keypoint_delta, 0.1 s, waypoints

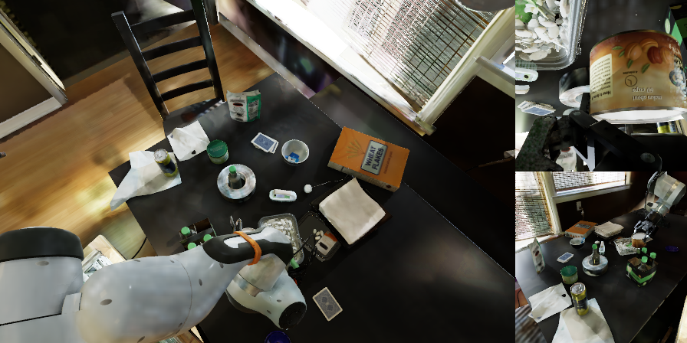R -44 905 204, -32 72 62, -92 -9 -37, 85. Camera 1065, -1 89 45, 100 1 0

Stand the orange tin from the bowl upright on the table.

R496493462474487506508500500
